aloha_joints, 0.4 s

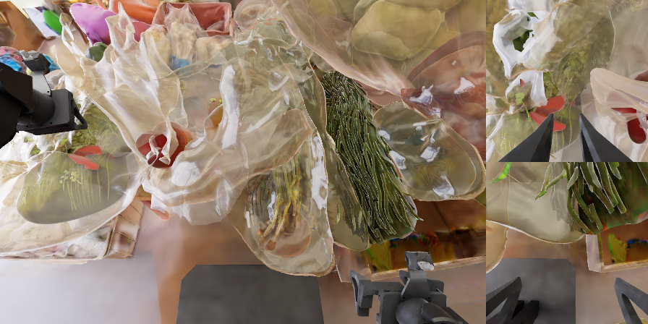R joints 53 8 -6 -129 -11 -1 39, 236 -249 35, 60 0 -80, 0 -100 0, 100. L joints 26 -62 -35 111 63 44 -72, 520 390 167, 37 4 -93, 17 -99 2, 28. Torso joints 39. Base. Camera 219 26 533, 50 0 -87, 0 -100 0
[0.452, -1.084, -0.609, 1.931, 1.106, 0.768, -1.251, 0.28, 0.928, 0.148, -0.106, -2.255, -0.184, -0.010, 0.687, 1.00, 0.039, 0.000, 0.000, 0.000]

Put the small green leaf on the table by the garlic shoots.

[0.216, -1.256, -0.411, 1.859, 1.318, 0.737, -1.078, 0.29, 0.928, 0.148, -0.106, -2.255, -0.184, -0.010, 0.687, 0.99, 0.039, 0.000, 0.000, 0.000]
